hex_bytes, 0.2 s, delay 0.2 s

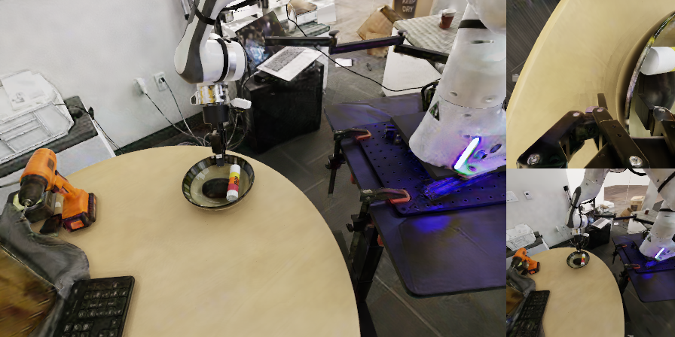R -165 574 621, 0 85 -53, 0 -53 -85, 37. Camera 616, -9 70 71, 99 12 0

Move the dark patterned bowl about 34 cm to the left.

80080080080080980AFFF
